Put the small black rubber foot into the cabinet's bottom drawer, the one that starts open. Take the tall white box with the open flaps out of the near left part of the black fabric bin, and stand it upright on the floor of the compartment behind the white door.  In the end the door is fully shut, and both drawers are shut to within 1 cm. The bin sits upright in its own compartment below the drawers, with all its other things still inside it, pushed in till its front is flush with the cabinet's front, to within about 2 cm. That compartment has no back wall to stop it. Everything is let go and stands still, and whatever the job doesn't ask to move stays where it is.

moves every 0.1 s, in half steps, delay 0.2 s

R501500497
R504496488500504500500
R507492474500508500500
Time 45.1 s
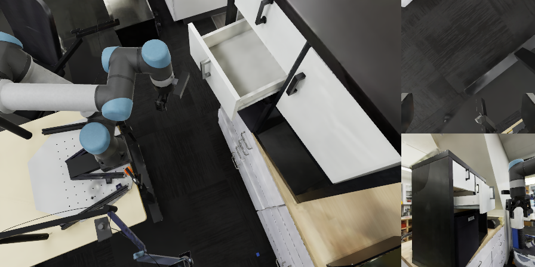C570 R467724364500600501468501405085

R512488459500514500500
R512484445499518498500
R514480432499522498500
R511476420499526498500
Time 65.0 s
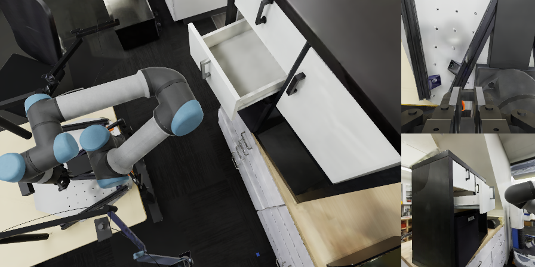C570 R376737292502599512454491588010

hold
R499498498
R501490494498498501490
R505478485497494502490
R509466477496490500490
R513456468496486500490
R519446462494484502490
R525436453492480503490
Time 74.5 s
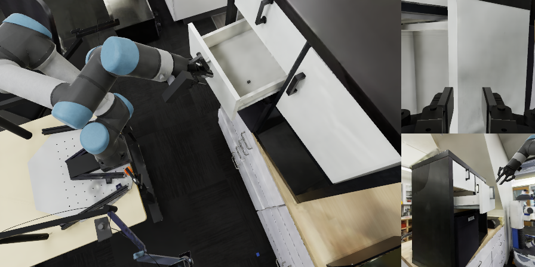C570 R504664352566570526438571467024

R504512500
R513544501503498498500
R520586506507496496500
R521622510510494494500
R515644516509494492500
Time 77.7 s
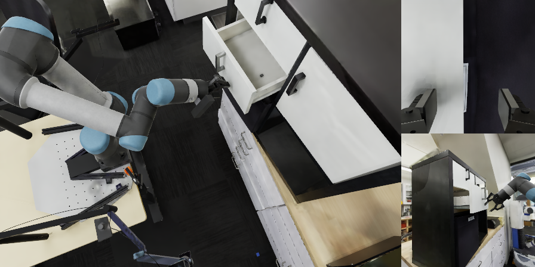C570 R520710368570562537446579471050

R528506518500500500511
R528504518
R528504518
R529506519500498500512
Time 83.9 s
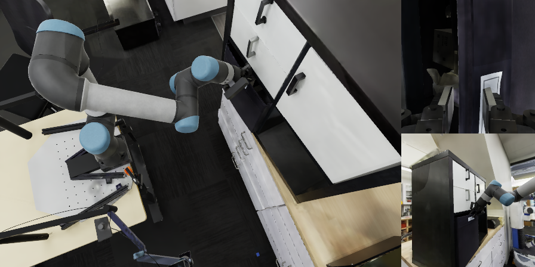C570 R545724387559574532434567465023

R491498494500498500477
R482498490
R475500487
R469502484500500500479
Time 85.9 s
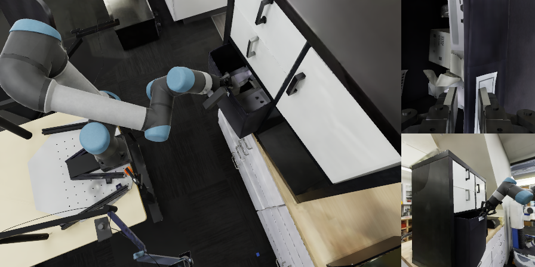C570 R525723377559574532435567465017

R469502482
R468502483
R470500483
R469500484
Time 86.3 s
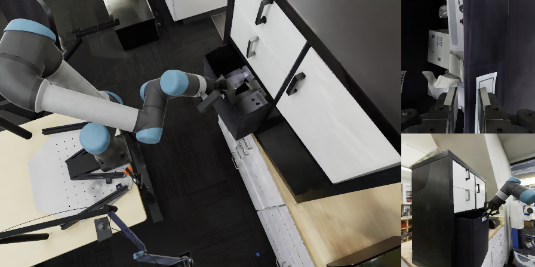C570 R520724374559574532435567465016

R481500489
R479500490
R479502490
R471504485500500500487
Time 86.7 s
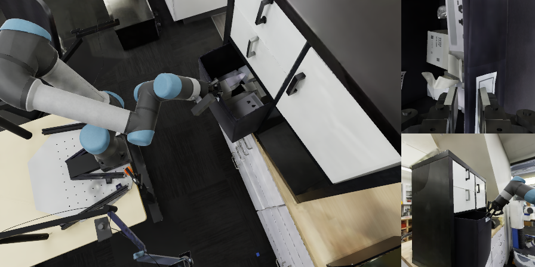C570 R516724371559574532435567465015

R472506482500502500489
R477504486500502500489
R477506486500500500489
R474508486
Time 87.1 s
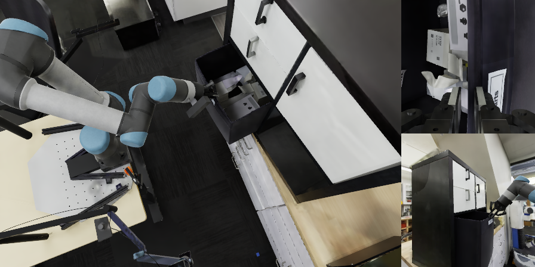C570 R511724369559574532435567465011

R472510482
R480508487
R484508489
R485508491
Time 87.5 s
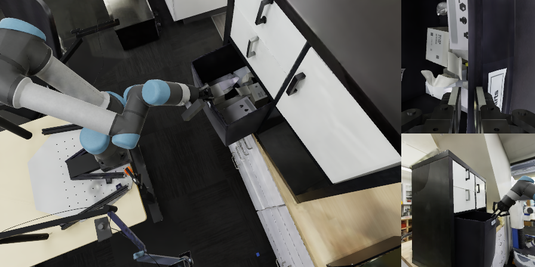C570 R507725367559574533435568465011

R487508491
R494506494
R497506495498502501529
R497506495498502501529
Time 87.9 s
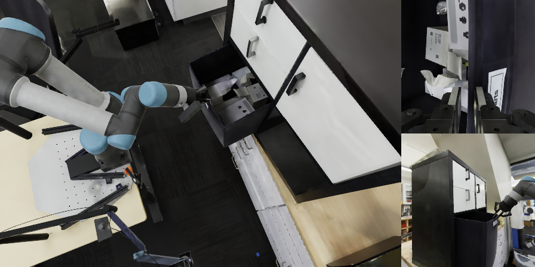C570 R505726366559574533435568465011

R490496492498502501540
R483486492498500501540
R483484492500500500531
R486482492500500500539
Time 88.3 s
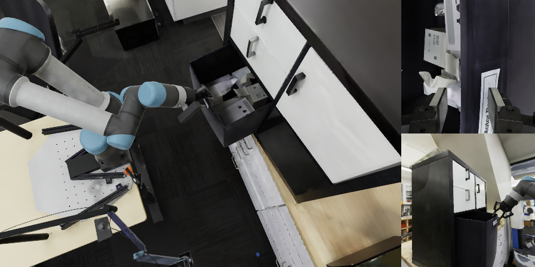C570 R504726365559574532435567465040

R485478491500500500527
R482472490500500500519
R484476489500500500507
R491484494
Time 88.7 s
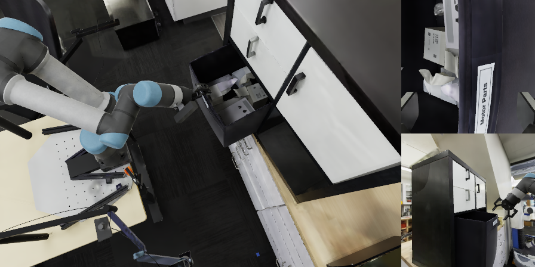C570 R500722363559575532434567465085

R498492497
R501496502
R501496502
R502496499
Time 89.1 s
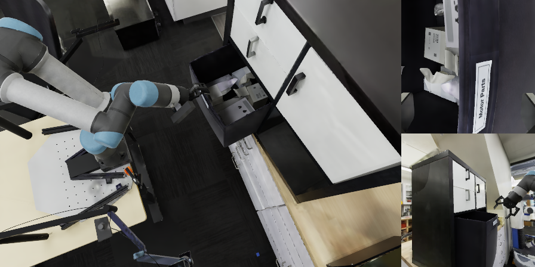C570 R499720363558575532434567465085

hold
hold
hold
hold
R507492496496498498500
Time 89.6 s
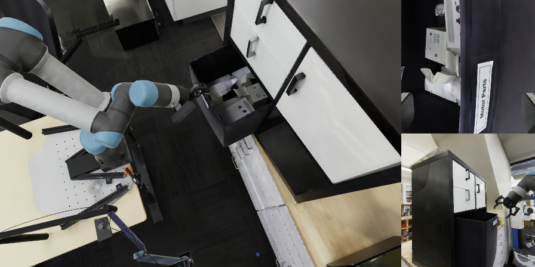C570 R499720362559575532434567465085

R525476484482494495500
R554450466465490489500
R584422449446484487500
R608400438435482484500
R626382437425480483500
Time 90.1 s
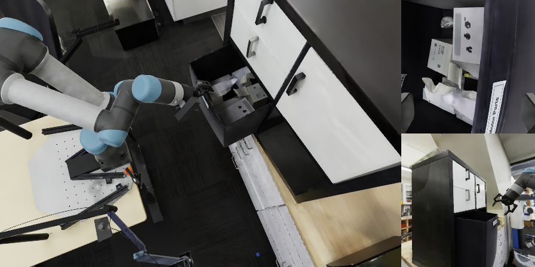C570 R508712357561576521440562449085

R636370442422482481500
R638362452421482484500
R632366466425486486500
R616376478431490489500
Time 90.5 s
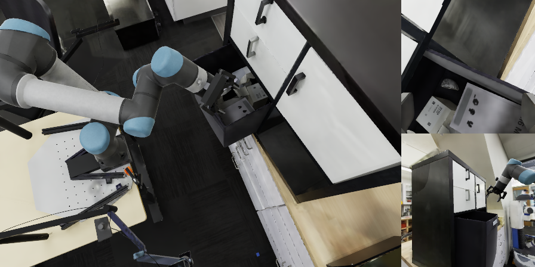C570 R528691347568573495452539422085

R598394490443494489500
R572418497457496492500
R545452500473498496500
R520482502488500500500
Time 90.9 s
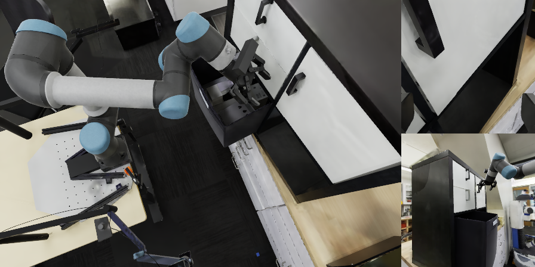C570 R549669343574561472459507409085

R506498501
hold
hold
hold
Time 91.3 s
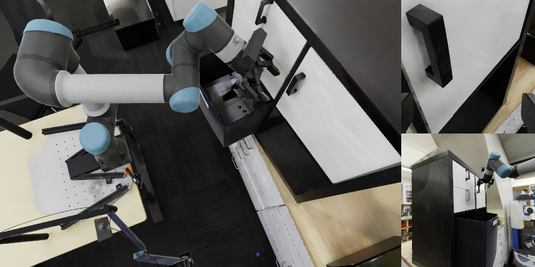C570 R552664343575558467459500409085

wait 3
R511502495
R522502490
R531502485500498500500
R531500485
R521498489
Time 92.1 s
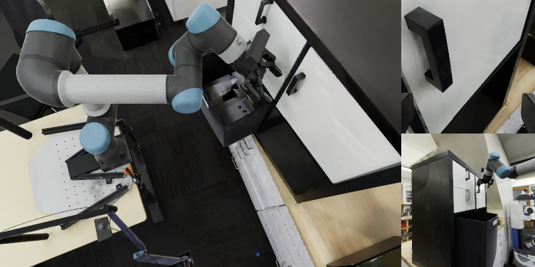C570 R555665342575558467460500409085

R521498489
R523500488
R523500488
R521498489
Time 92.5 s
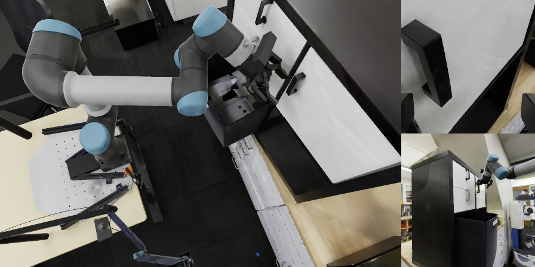C570 R560665340575558468460500408085

R521498489
R520498490
R515498490
R508498495
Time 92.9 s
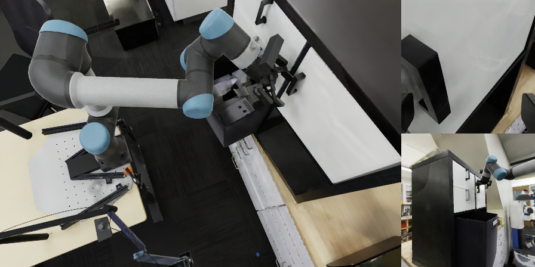C570 R563665339575558468460500408085

R507500496
R501500494
R498498494500498500500
R495498492500496500500
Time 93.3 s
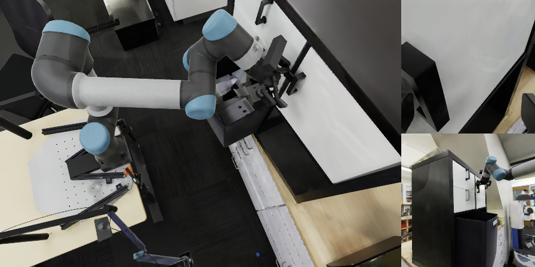C570 R564665338575558468460500408085

R492498491500494500500
R483498485501492497500
R477496479501490497500
R481496481499494498500
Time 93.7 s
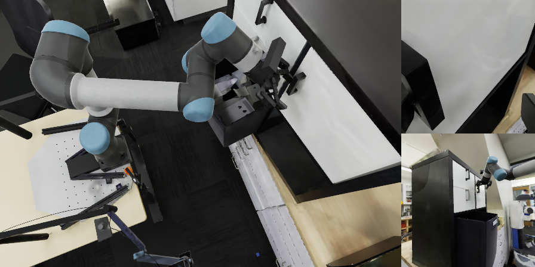C570 R564665337575558470463500407085

R481496481500494500500
R478496481500492500500
R473496477502488499500
R476496477499488498500
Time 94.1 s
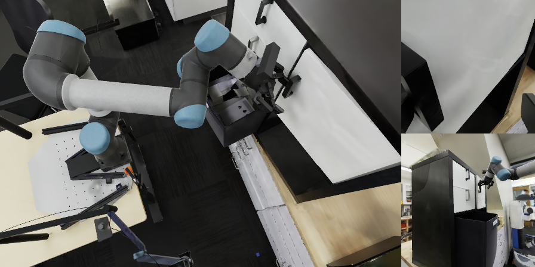C570 R560665333577558474468500405085

R476496477499488498500
R475496476499488498500
R476496473500488500500
R476496473500488500500
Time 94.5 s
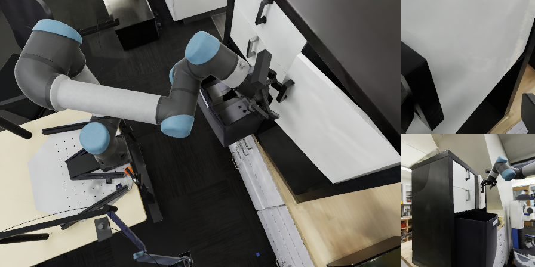C570 R556665330579558480475500403085

R483496480500490500500
R484496482501490497500
R482498479502490499500
R477498472500488500500
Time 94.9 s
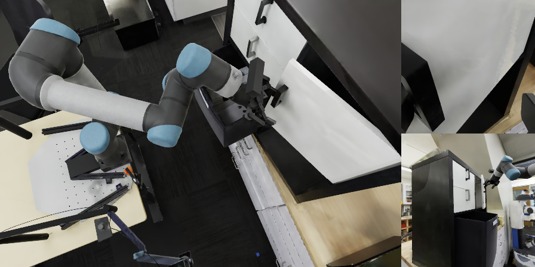C570 R553665326580558486482500402085

R477498472500488500500
R485498481499492498500
R485498481500492500500
R483498477500492500500
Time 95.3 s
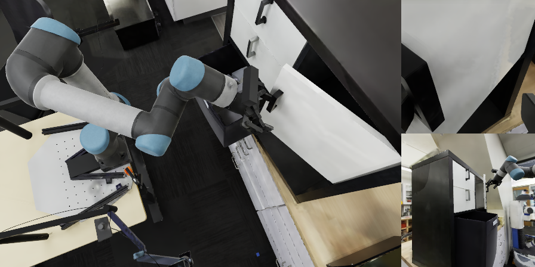C570 R550665322581558492490500401085

R479498471500488500500
R480500472500488500500
R485500481500492500500
R486500478500492500500
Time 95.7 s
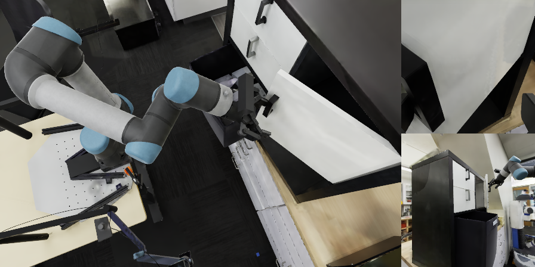C570 R547665318582558497496500400085

R485498476500492500500
R482498469500490500500
R482498471500490500500
R486500478499492498500
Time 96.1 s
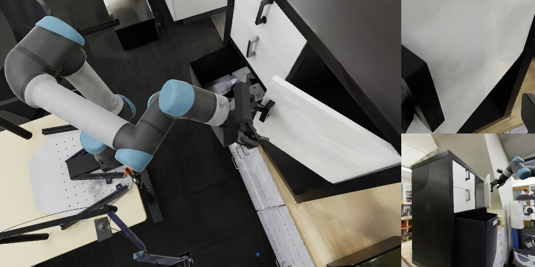C570 R544665313581558502503500400085

R487500480499492498500
R488500477500492500500
R485498469500490500500
R485496469500488500500
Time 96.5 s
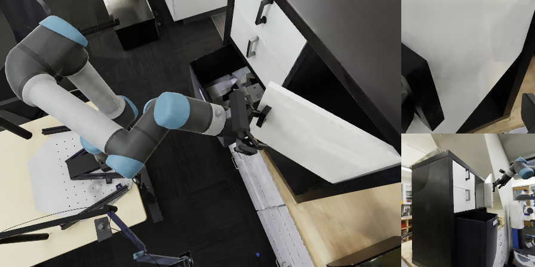C570 R543665310582558506508500400085

R488496477499492498500
R490496478500492500500
R491498475500492500500
R490496469500490500500
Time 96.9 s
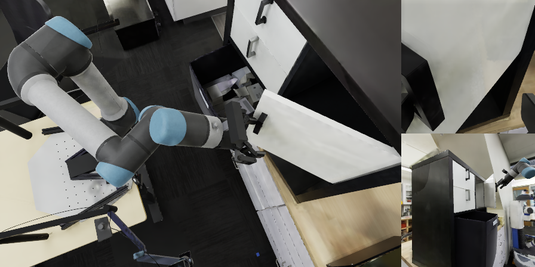C570 R541665305581558511514500401085

R488498467500490500500
R492498477500492500500
R494500475500492500500
R493498474499492498500
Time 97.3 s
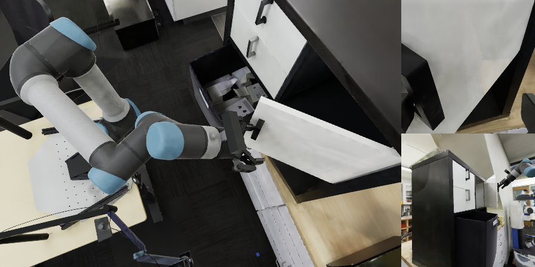C570 R539665300580558516520500402085

R492498465500490500500
R493498467502488499500
R496500474502492499500
R496500474499492498500
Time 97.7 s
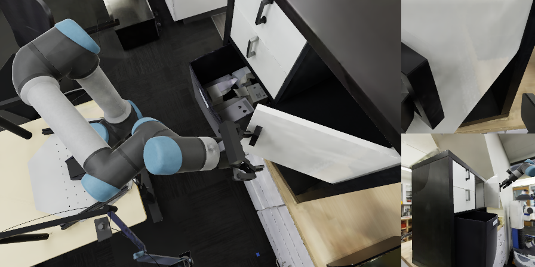C570 R538665295579558521526500403085

R496498472500492500500
R495498465500488500500
R495500465500490500500
R496500474500492500500
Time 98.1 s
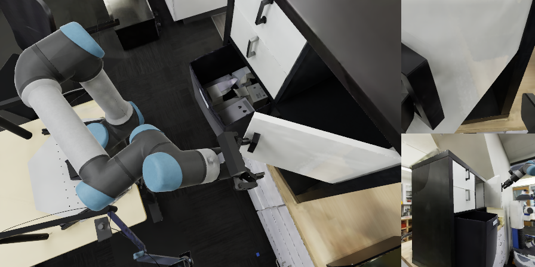C570 R537665290578558526532500405085

R498500475500492500500
R499498472500492500500
R499498465500490500500
R497498466500490500500
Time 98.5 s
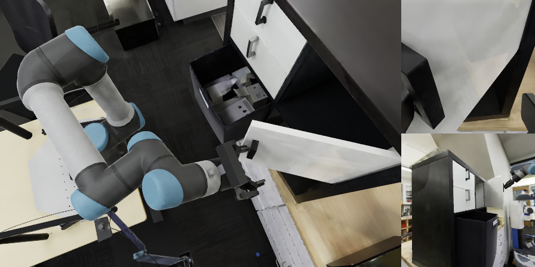C570 R536665286576558531537500407085

R498500475500492500500
R500500474500492500500
R501500471500492500500
R501498464499490498500
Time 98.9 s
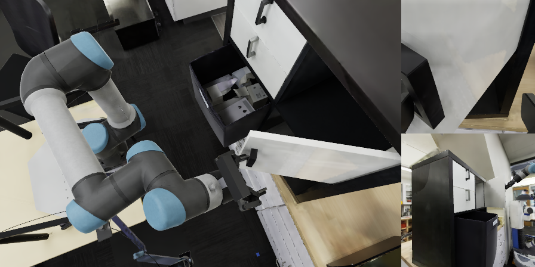C570 R536665281574558535543500410085

R500498467499490498500
R500498474502492499500
R502500473502492499500
R503500472500492500500
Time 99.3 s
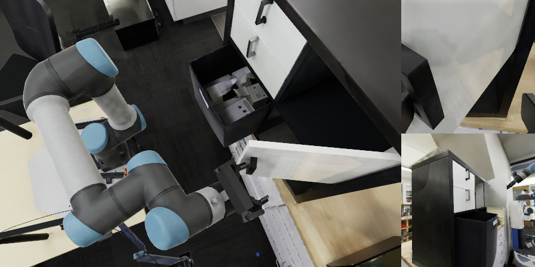C570 R536664275571558540549500413085

R504500465500490500500
R504500465500488500500
R502500473500492500500
R503500475500492500500
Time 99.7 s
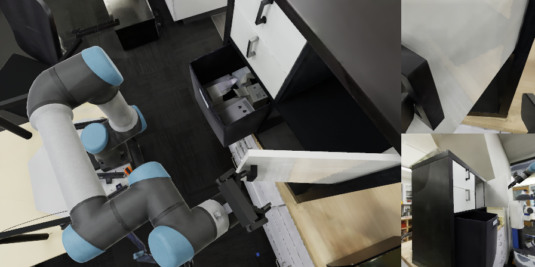C570 R537665270569557545554500416085

R504500473500492500500
R506500465500490500500
R506500465500490500500
R504500473500492500500
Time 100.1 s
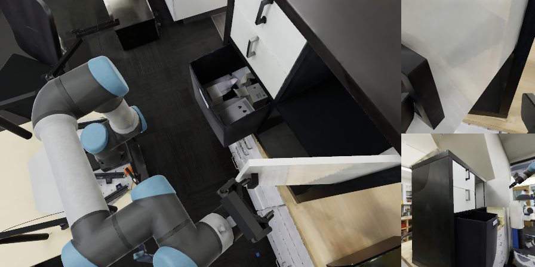C570 R538665265566558549559500419085

R504500473500492500500
R506500472500492500500
R509500466500490500500
R509502466500490500500
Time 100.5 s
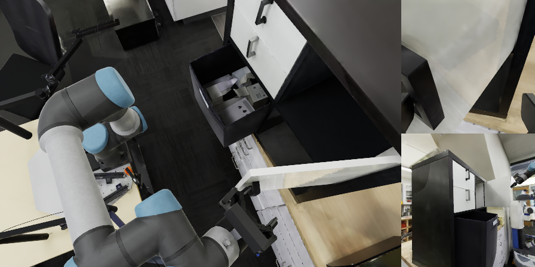C570 R539664261563558552563500422085

R504502473500492500500
R506502475500492500500
R507500474500492500500
R508500476500492500500
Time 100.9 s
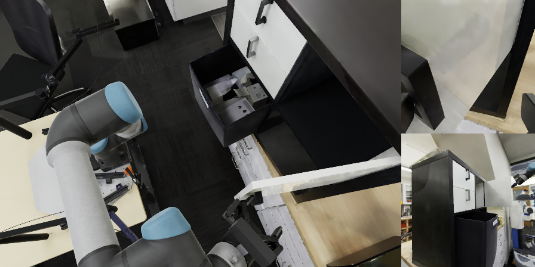C570 R540664256560558556568500427085

R504502483
R502502492
R496498493
R490494495
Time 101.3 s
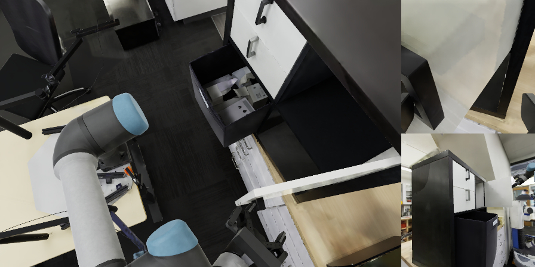C570 R541664253558558558571500429085

R484488489
R480484484
R481482481
R480482480
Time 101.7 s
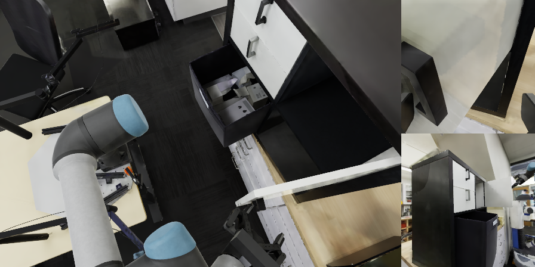C570 R539663252558557558571500429085

R482482479
R481482477
R482482479
R484488482
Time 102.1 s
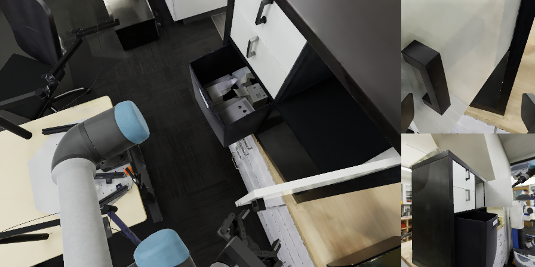C570 R536659248558558558571500429085

R491494489
R497500495
hold
hold
